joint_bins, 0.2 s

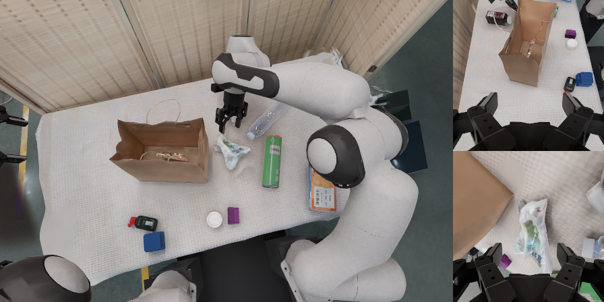R joints -16 41 31 -93 1 99 -58, 528 -83 114, -56 23 -80, 31 -84 -45, 72. L joints 5 4 34 -95 -29 76 82, 462 444 441, 0 -57 -82, -100 0 0, 85. Camera 153 12 1008, 30 -7 -95, -21 -98 0

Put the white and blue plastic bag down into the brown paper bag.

129 128 127 128 129 128 127 215 128 128 128 128 128 128 128 255
